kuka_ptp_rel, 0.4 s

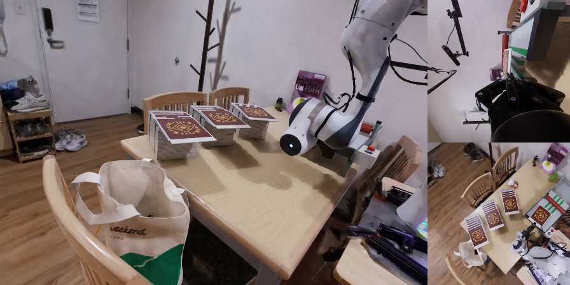R joints 9 27 10 -140 -77 85 79, 397 -144 175, 7 -100 -2, -1 2 -100, 4. Camera 152 821 439, 58 -70 -42, -71 -68 15

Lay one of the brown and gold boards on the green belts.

PTP_REL {A1 -1.42, A2 3.34, A3 -1.46, A4 1.23, A5 -0.71, A6 0.95, A7 1.67}
GRIP(0.0)
